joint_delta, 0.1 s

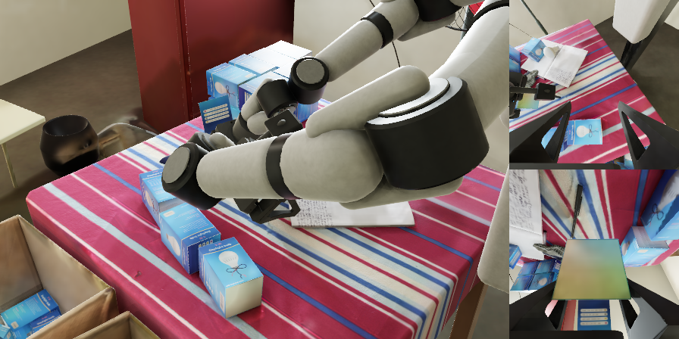R joints -67 5 -83 -80 -51 14 -76, 510 75 136, 48 -23 -85, 41 91 -1, 66. L joints -53 84 -65 -100 32 -43 -82, 305 235 228, -31 -67 -68, -85 52 -12, 74. Camera -67 836 755, 47 -68 -56, -82 -57 0

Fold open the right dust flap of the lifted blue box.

R539428514600474510497497 L499494500496499504499499
